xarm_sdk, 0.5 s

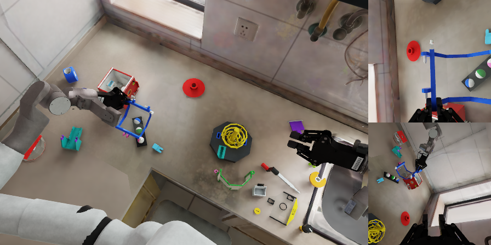R 398 -107 470, 0 96 -28, 43 25 87, 18. L 391 420 221, 58 -38 -72, -77 3 -64, 8. Camera 99 26 1024, 36 19 -91, 47 -88 0
right.set_servo_cartesian([398.2, -107.3, 470.5, 107.9, -24.4, 172.4])
right.set_gripper_position(219)
left.set_servo_cartesian([391.0, 419.8, 221.4, -138.3, -16.2, -106.0])
left.set_gripper_position(96)

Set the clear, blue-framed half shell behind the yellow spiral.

right.set_servo_cartesian([361.4, -54.5, 441.2, 133.9, -1.8, 174.0])
right.set_gripper_position(202)
left.set_servo_cartesian([409.2, 284.1, 242.7, -134.5, -0.8, -137.2])
left.set_gripper_position(0)
